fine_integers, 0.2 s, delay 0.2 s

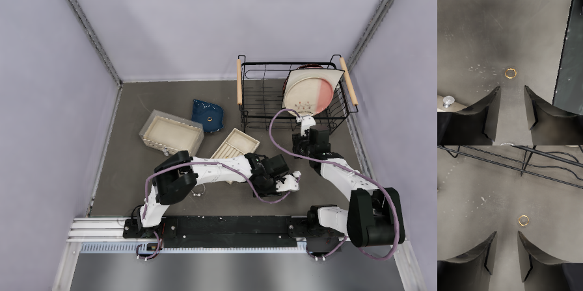R 306 -278 71, 74 11 -67, 18 -98 5, 32. L 130 -121 50, -2 -38 -92, -100 6 0, 37. Camera -160 18 946, 48 3 -88, 0 -100 -3
30577,-27842,7129,-28241,-2923,-12625,3205,12991,-12074,4969,19443,-20585,3873,3709

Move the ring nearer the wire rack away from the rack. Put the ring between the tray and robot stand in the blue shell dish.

31674,-29881,5907,-28380,-325,-13762,3300,12993,-12077,4987,19440,-20583,3878,3776
